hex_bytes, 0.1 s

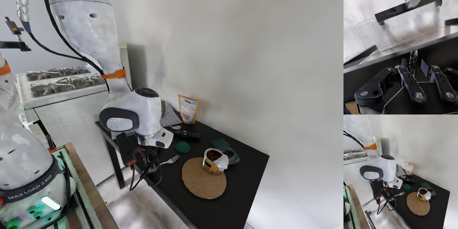R -81 491 354, -4 100 -2, -47 0 88, 33. Camera 510, 2 53 85, 100 -3 0

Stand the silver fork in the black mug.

8028038168008008009C3
